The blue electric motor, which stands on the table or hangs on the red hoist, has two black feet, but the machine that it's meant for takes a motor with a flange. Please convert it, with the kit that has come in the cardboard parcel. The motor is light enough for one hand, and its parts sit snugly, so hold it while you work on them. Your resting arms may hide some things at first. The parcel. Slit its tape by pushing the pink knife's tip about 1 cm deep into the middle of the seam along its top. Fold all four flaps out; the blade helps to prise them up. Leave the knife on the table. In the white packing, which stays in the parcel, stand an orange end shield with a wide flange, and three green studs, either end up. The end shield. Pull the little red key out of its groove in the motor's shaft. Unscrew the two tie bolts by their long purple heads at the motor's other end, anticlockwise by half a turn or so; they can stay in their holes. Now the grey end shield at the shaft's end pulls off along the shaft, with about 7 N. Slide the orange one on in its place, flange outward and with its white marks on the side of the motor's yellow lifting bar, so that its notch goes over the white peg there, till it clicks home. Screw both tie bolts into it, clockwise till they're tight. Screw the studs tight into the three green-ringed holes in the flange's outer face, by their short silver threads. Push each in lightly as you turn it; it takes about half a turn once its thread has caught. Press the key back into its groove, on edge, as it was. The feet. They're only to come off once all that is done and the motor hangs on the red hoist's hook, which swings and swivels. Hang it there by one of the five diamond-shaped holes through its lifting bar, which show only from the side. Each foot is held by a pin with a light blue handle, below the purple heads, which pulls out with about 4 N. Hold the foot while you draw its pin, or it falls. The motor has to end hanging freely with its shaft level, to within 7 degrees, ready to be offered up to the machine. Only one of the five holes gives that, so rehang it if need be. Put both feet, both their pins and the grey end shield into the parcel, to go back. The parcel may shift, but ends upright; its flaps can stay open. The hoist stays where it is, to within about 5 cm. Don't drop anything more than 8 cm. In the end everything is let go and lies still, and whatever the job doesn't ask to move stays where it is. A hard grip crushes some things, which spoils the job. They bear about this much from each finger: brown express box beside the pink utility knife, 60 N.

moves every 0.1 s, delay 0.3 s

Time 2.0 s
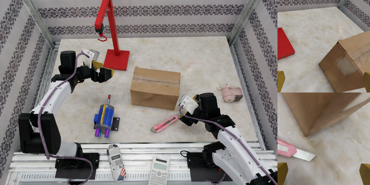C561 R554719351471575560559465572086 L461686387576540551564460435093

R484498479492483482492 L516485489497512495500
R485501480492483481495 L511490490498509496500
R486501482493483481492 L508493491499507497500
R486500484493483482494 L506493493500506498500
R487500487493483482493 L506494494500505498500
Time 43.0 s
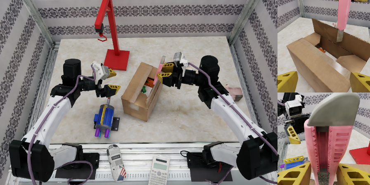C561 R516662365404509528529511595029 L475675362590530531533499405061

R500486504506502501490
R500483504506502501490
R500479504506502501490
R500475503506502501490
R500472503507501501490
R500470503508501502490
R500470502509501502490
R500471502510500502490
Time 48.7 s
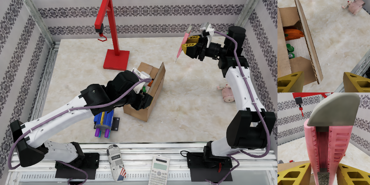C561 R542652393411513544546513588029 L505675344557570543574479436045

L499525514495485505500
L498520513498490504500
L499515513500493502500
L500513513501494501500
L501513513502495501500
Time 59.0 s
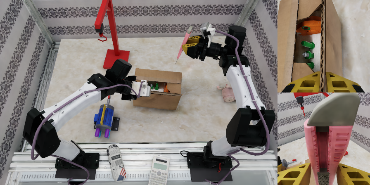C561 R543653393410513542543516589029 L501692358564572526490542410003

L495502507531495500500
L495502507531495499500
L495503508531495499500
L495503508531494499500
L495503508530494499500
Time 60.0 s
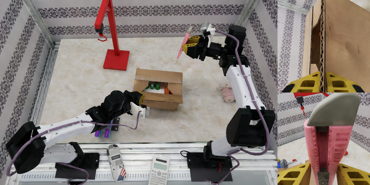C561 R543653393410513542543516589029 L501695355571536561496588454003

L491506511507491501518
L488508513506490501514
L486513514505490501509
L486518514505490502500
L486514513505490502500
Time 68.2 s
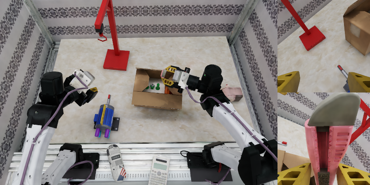C561 R521665367409506540530442576029 L447669356541552575574529439056

R506526531
R505529524
R505522515503499501490
R504519507
R504505505
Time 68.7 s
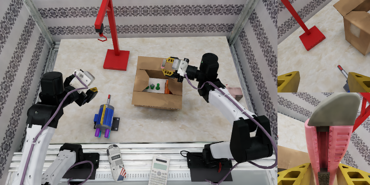C561 R522671380409510540529446579029 L447669356541552575574529439056

R504494505
R502481504496500498490
R500469504494501497490
R494464497489504493490
R488467490485507490490
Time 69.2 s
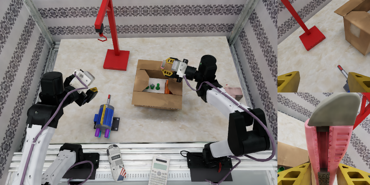C561 R522674382409508541529443577029 L447669356541552575574529439056

R483481485479510487490
R483494485475512484490
R487508488472515482490
R490515489472517481490
R491522489472517481490
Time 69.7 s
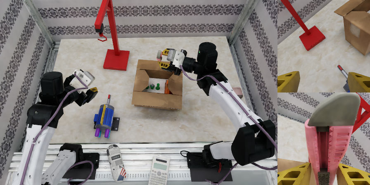C561 R517658380411517543528447580029 L447669356541552575574529439056

R492528491472517482490
R498529497476514485490
R501530499479513487490
R502526499482512489490
R498520497485510491490
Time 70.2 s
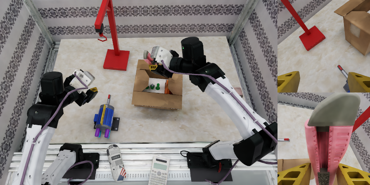C561 R508658373423543546531462587029 L447669356541552575574529439056

R497515497487509492490
R498511499489508494490
R499510501490507494490
R499510501491506495490
R497511500491506495490
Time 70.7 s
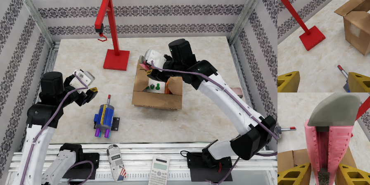C561 R507665371434560545536473589029 L447669356541552575574529439056

R497510499491505495490
R498507500493504496490
R500504502495503498490
R501503502496503499490
R500502502496502499490
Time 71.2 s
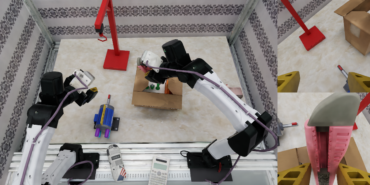C561 R505668370439566543539477589029 L447669356541552575574529439056

R500502502496502499490
R500501502497502499490
R501502501
hold
hold
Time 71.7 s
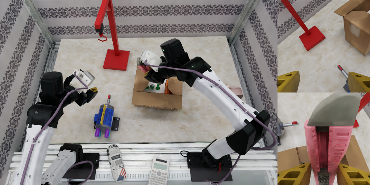C561 R505669371441568543540479589029 L447669356541552575574529439056

hold
hold
hold
R502503499
R504507498501499500490
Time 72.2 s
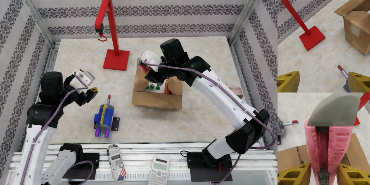C561 R506670370442569542541481589029 L447669356541552575574529439056

R511517497
R518527497
R519524497502498501490
R516512500505498504490
R507497501507496506490
R502492499507496506490
R503489498506496505490
R506491497505496505490
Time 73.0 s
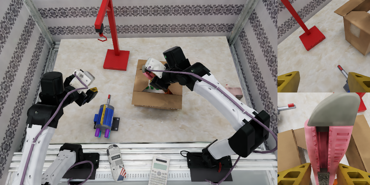C561 R512682369446574540543483589029 L447669356541552575574529439056

R509488496504496504490
R509485496504496504490
R510476494503496504490
R512468492503496503490
R519461491503496503490
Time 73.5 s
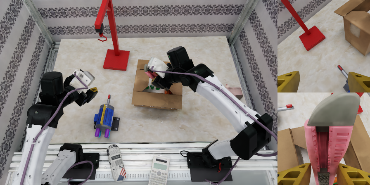C561 R514680370445572542543481588029 L447669356541552575574529439056

R524460490503496502490
R532467486502496501490
R536472483501496501490
R540486481500495501490
R541495480500494501490
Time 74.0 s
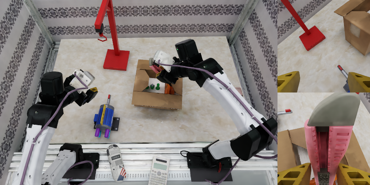C561 R518671371443570544543480588029 L447669356541552575574529439056

R536511481500494501490
R530526481500493500490
R516538482498493500490
R506537487500493501490
R499521492502493503490
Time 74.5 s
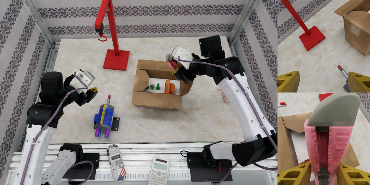C561 R536666370445569546545478587029 L447669356541552575574529439056

R497505496505494504490
R498482498506496505490
R499470497506496505490
R498462498506500508490
R497460497504503510490
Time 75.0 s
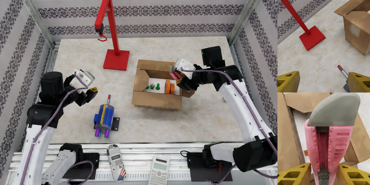C561 R539679367446573540542482589029 L447669356541552575574529439056

R494471496501507515490
R493475497500512519490
R492474498502515522490
R490474501504516523490
R491478503505517523490
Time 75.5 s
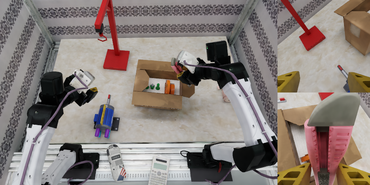C561 R539668369443567548549481585029 L447669356541552575574529439056

R491480506505518523490
R493482507506519523490
R495481507507520523490
R496481506508521523490
R497481506508522523490
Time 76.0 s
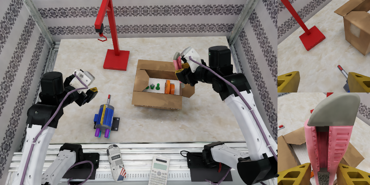C561 R537662368441554560569495572029 L447669356541552575574529439056

R499483506508522523490
R501485506508523523490
R502488505509524523490
R503489504509524524490
R504490503509524524490
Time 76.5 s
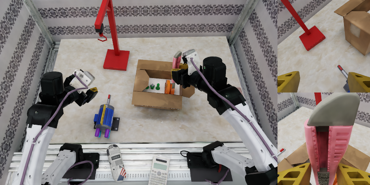C561 R534661368446540574583511555029 L447669356541552575574529439056

R506490502510525525490
R505492500510526525490
R506494499509526525490
R510490501509521521490
R512490502508519519490
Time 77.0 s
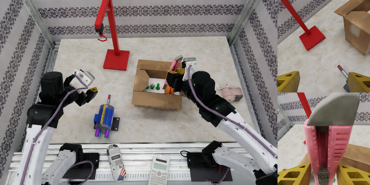C561 R530665367458528586590528535029 L447669356541552575574529439056

R510493501507517517490
R505499498506514515490
R504504498505513513490
R506504500504511510490
R506503499504510510490
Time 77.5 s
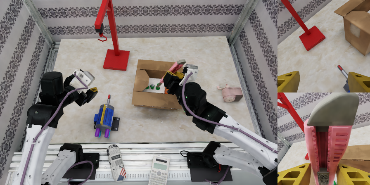C561 R530665366472516595588544518029 L447669356541552575574529439056

R505503498504510510490
R504505498504509509490
R504505499503507506490
R506503499503505505490
R506502499502504504490
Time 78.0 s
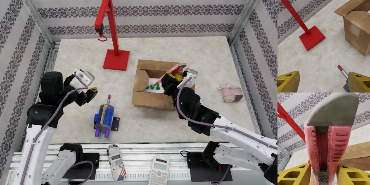C561 R529666366481512597585552511029 L447669356541552575574529439056

R505503498502502503490
R504504498
R503503498
R502498498
R502496499
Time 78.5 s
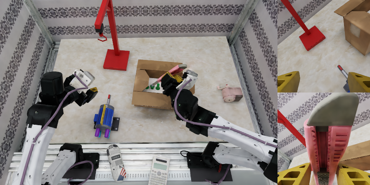C561 R529667366485510598583555507029 L447669356541552575574529439056

R502496499
R502498499
hold
hold
R500502500
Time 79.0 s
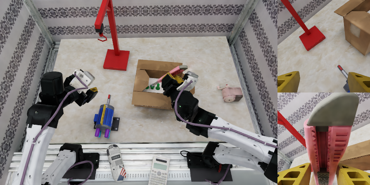C561 R530667365485508599582557508029 L447669356541552575574529439056

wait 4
R496506500499501499490
R493511500
R486522501
R480531503
R478532503
R479526503
R486511503502502504490
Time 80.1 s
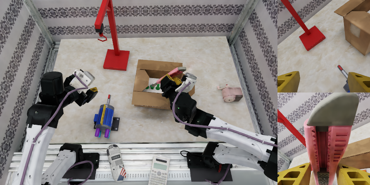C561 R528671365485509598583555507029 L447669356541552575574529439056

R491502503503502505490
R493497503502502504490
R490498502502501503490
R487497502
R486493502
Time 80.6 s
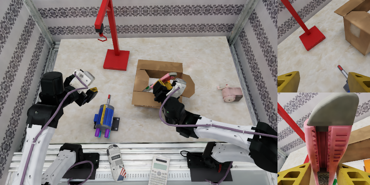C561 R522680366485510598584554507029 L447669356541552575574529439056

R484480503
R481468504501501503490
R475464505
R470466505
R465473504
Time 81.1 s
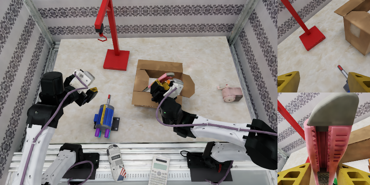C561 R519679366486509598584554507029 L447669356541552575574529439056

R463479503498501498490
R461492503498501498490
R460505503498501498490
R469523503498501497490
R477530503498501498490
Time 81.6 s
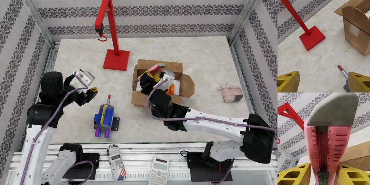C561 R507665367485507599581558508029 L447669356541552575574529439056

R486522502
R491515501
R494512501
R492501501
R489490501
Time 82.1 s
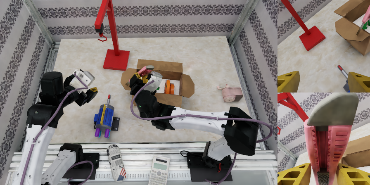C561 R498671368486509599583556507029 L447669356541552575574529439056

R487483501
R485478501
R488488501499501497490
R491500501498501495490
R493508501497501494490
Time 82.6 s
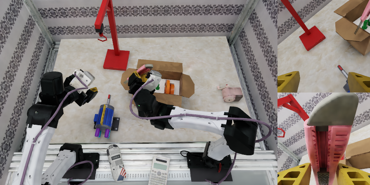C561 R496667368485507599581558508029 L447669356541552575574529439056

R494509502497500495490
R494505501498500496490
R493503501499500497490
R494503501
R496503501
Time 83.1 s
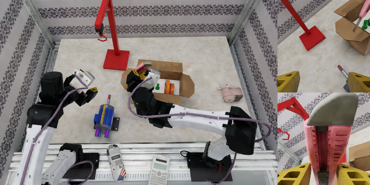C561 R495665368486508599582557507029 L447669356541552575574529439056

hold
hold
hold
hold
hold
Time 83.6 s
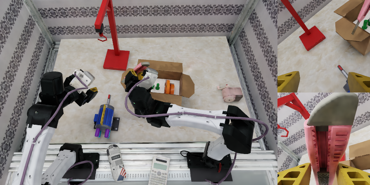C561 R494666369486509599583555507029 L447669356541552575574529439056

hold
R504497498497499500490
R507495497494499499490
R516491492488497497490
R525486488484495496490
R537487482479493495490
R544492478476492494490
R536504483480493494490
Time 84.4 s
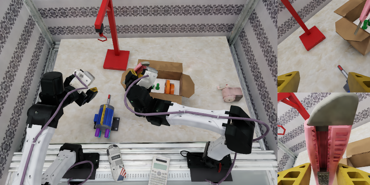C561 R495665368486516598585553503029 L447669356541552575574529439056

R538517483479494492490
R539524481478493491490
R539519481480494493490
R543513479481494496490
R544512478481494497490
